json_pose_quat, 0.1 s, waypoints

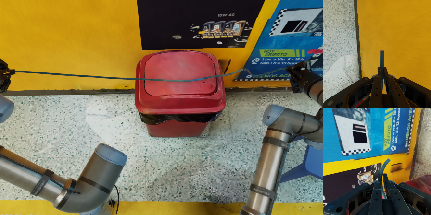R 771 -259 640, 72 47 -51, -46 -23 -86, 7. L 290 719 641, 62 31 -72, 65 32 69, 7. Camera 42 -48 1422, 41 20 -89, 43 -90 0
{"right": {"position": [0.771, -0.259, 0.640], "rotation": [0.441, -0.751, 0.439, -0.222], "gripper": 0.007}, "left": {"position": [0.290, 0.719, 0.641], "rotation": [0.194, 0.491, 0.788, 0.318], "gripper": 0.007}}

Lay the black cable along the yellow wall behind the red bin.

{"right": {"position": [0.786, -0.250, 0.639], "rotation": [0.428, -0.758, 0.443, -0.214], "gripper": 0.000}, "left": {"position": [0.304, 0.726, 0.639], "rotation": [0.204, 0.487, 0.785, 0.326], "gripper": 0.000}}
